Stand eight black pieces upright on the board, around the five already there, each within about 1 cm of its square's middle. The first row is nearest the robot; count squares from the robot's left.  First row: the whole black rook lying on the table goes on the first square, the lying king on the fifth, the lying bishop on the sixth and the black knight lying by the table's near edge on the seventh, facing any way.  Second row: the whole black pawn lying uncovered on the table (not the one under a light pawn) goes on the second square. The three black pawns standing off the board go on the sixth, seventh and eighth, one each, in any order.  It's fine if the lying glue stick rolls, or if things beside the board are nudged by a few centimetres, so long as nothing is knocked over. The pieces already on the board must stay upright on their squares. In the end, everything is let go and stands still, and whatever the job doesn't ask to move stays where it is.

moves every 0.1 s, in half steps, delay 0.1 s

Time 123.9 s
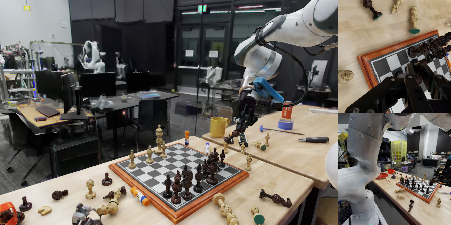C514 R567562432467568435420443481014e602475365

R462482456472528454490
R462484454474526454490
R462492452474526452490
R460500452474526452490
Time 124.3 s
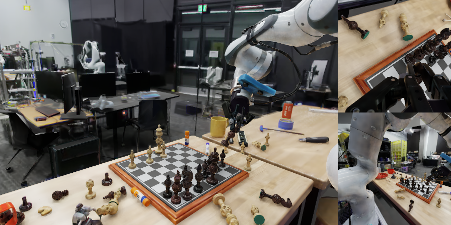C514 R560561427473565429408461499014e599475366

R460514450476526452490
R460528448476526452490e468500500
R462550448478522456490
R464562450480518462490
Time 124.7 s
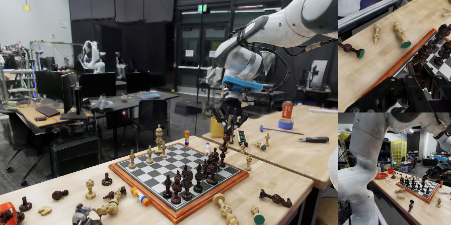C514 R553563421479563425402484514014e595476366

R470560458486516472490
R480562470492512482490
R488556478498508490490
R494548482500506494490
